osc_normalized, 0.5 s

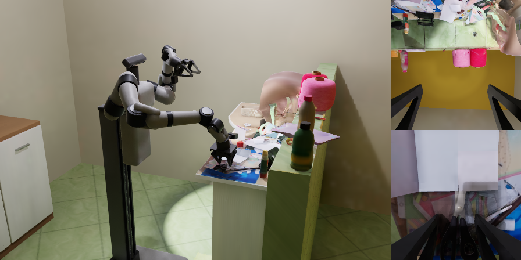R 506 -155 29, 4 26 -97, 98 -21 -1, 50. L 241 193 347, 91 -7 -41, 8 100 1, 89. Camera 893 -1667 754, -31 89 -34, 94 33 0

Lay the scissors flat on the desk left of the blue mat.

[0.003, 0.006, -0.004, 0.003, -0.003, 0.008, 1.00, 0.000, 0.000, 0.000, 0.000, 0.000, 0.000, -1.00]
